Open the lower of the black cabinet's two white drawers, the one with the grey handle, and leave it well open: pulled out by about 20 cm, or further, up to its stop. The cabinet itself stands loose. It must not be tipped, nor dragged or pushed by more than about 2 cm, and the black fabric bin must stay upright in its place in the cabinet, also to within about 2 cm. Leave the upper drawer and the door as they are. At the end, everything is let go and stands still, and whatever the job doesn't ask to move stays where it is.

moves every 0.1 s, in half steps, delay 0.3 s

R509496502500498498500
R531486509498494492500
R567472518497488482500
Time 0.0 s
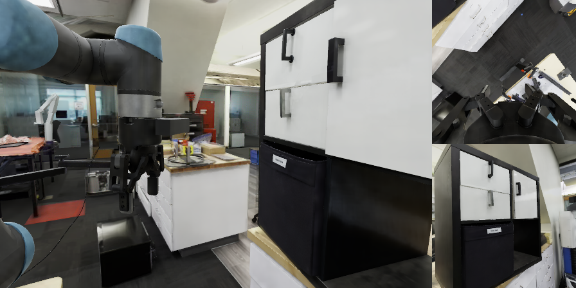C508 R463545353498600499478499403085

R608452534496480470500
R650430554495474456500
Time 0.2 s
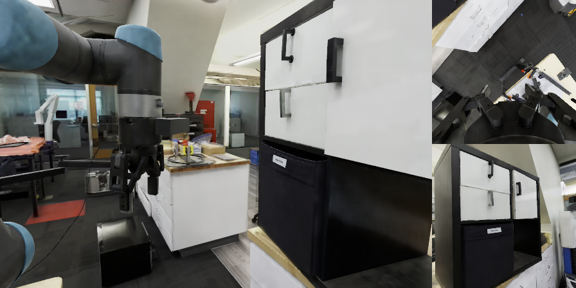C508 R464545353499600499478499403085

R687408578494468446500
R715388606494462436500
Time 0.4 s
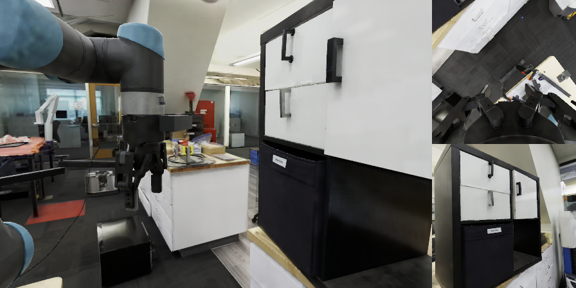C508 R467543354502600499480499402085

R672408590495470448500
R680396613495468441500
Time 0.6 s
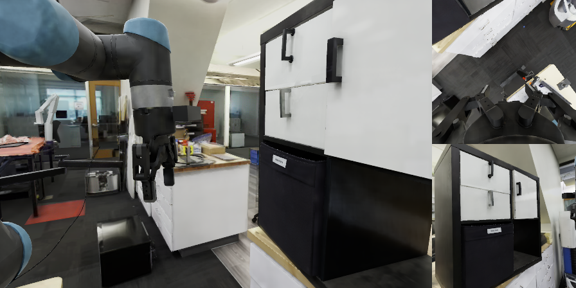C508 R475540356510599498484500401085

R684384637496466437500
R645406614497472449500
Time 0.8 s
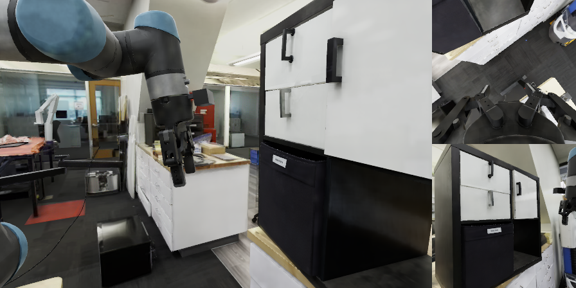C508 R487533362523597498492500400085

R654390640498470443500
R651380663501470438500
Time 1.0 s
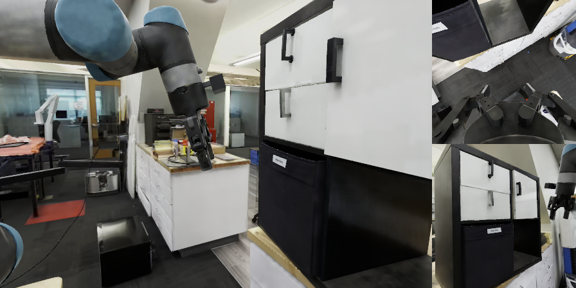C508 R498527368534594499498500400085

R652366690502468429500
R616392656504474443500
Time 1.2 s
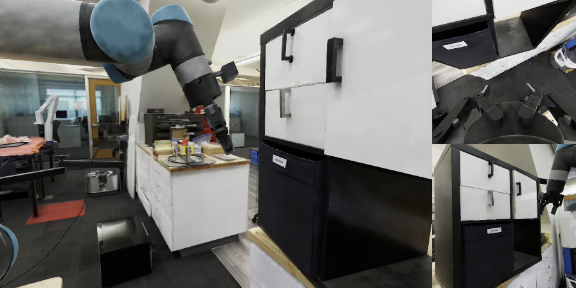C508 R508521376545589501505499400085

R602392666506476443500
R586396668506478445500
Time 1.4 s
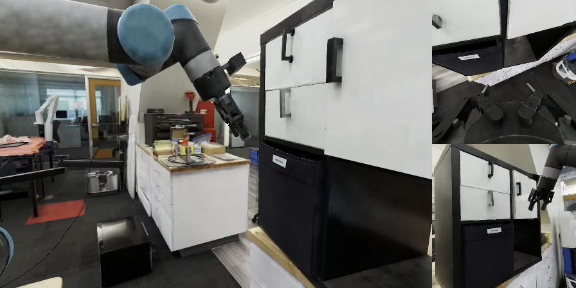C508 R517514384556583504511498401085

R575398671508478444500
R561404664509480448500
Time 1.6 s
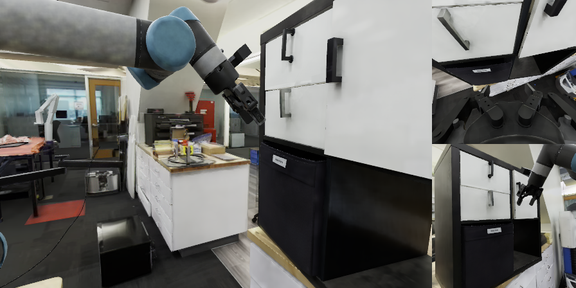C508 R526506395566574509516497401085

R543420644509484456500
R528442608506488467500
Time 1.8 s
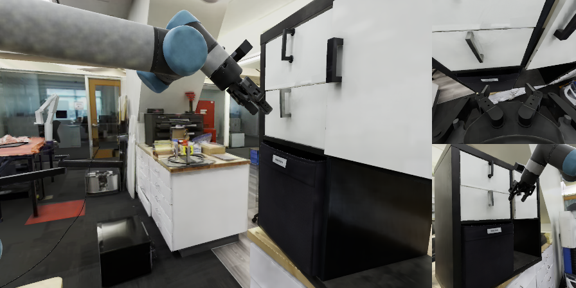C508 R531500404574566513521496402085

R515464573505492478500
R507482542501496489500
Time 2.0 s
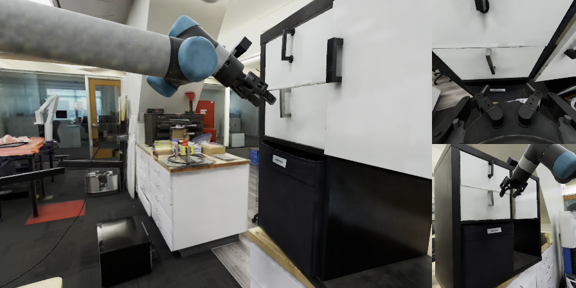C508 R535493415580557517524495403085

R504492522500498494500
R503498512
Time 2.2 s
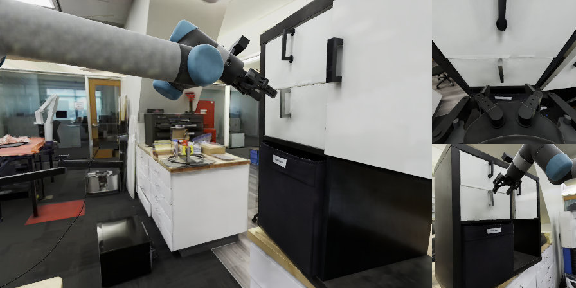C508 R537489422584550521527495404085

R501502506
R501504504
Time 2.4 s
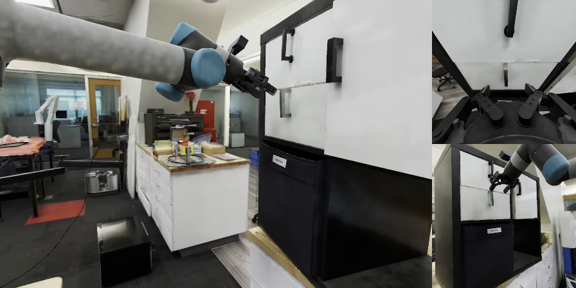C508 R538488425585547522527495404085

R500504502
hold
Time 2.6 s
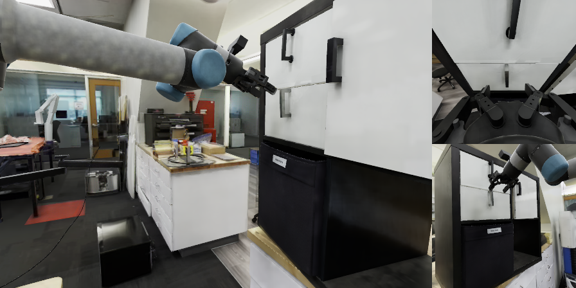C508 R538487425586547522528495404085

hold
hold
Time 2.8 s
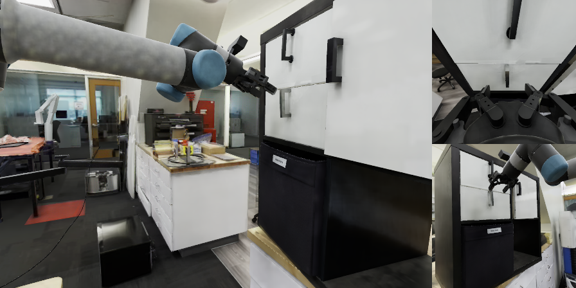C508 R538487426586546522528494404085

hold
R511506501500500502485
R519512503500500502485
R530516505500500502485
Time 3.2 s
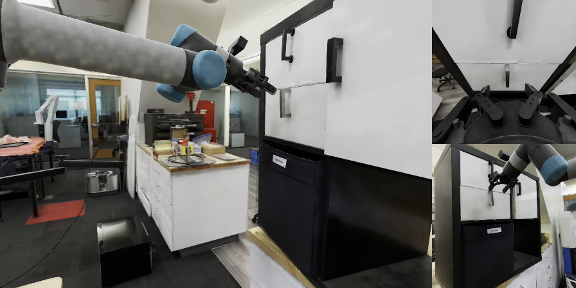C508 R538487426586546522528494404085

R534516504
R536516505500500500481
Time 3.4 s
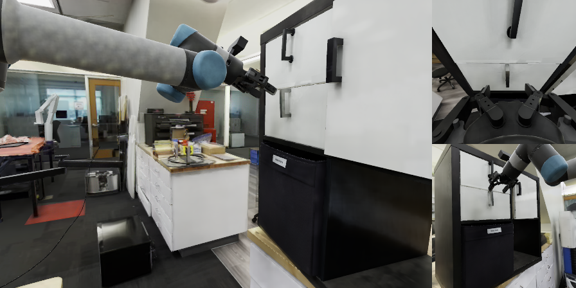C508 R538488426586547522528494404084

R534514504500500500482
R532514504500500500482
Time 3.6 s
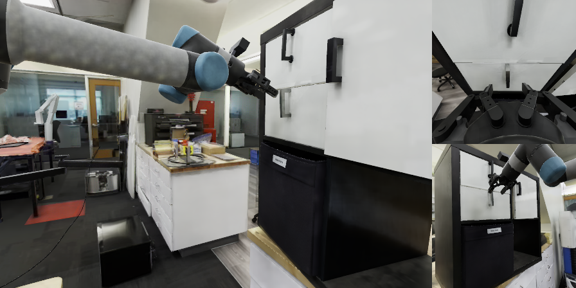C508 R540489426585547522528494404070

R530512503500500500482
R528510503
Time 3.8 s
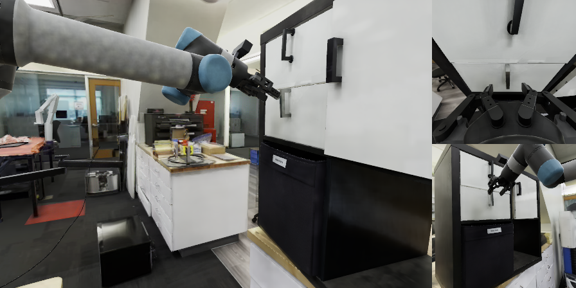C508 R542490427585547522528494404070

R525510502
R521506501
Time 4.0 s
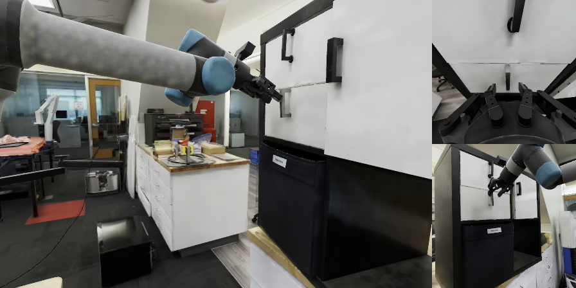C508 R544491427585547522528494404054

R519506501500500498488
R517504502500500498488
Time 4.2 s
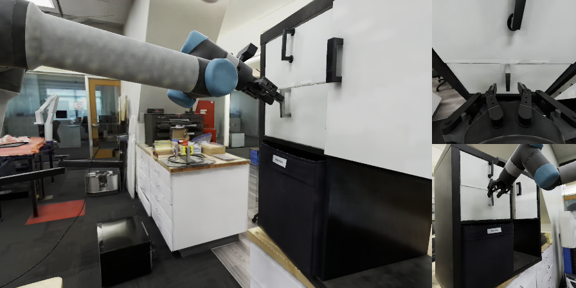C508 R545492427585547522528494404052

R517504502500500500488
R517504502
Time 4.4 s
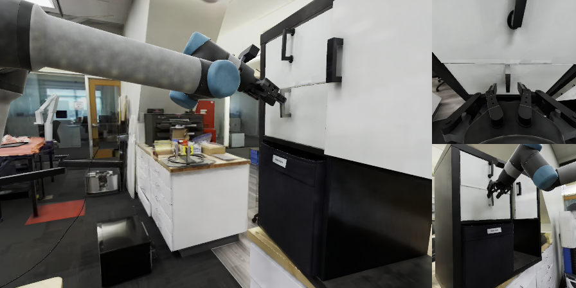C508 R546493428585547522528494404051

R515504500
R515504500
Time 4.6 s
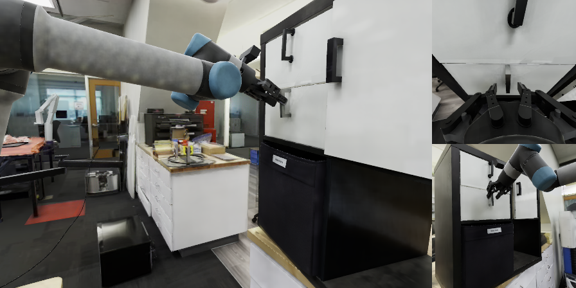C508 R547493428585547522528494404046

R512504499
R512504499
